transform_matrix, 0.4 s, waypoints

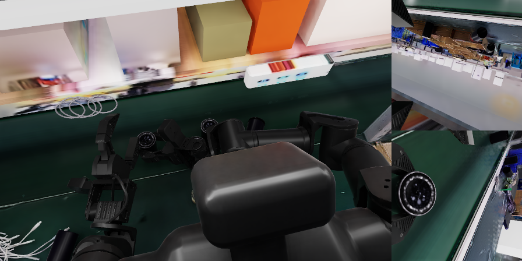R 443 154 83, 54 65 -53, 76 -65 -1, 61. L 425 185 258, 95 -32 -2, 11 25 96, 108. Camera -16 87 863, 52 -11 -85, -21 -98 0
right matrix: 0.352 0.764 0.541 0.443 0.402 -0.646 0.649 0.154 0.845 -0.011 -0.534 0.083; gripper: 0.061
left matrix: 0.307 0.107 0.946 0.425 0.913 0.247 -0.325 0.185 -0.268 0.963 -0.022 0.258; gripper: 0.108

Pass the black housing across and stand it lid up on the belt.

right matrix: 0.351 0.764 0.541 0.442 0.403 -0.645 0.649 0.154 0.845 -0.009 -0.535 0.069; gripper: 0.020
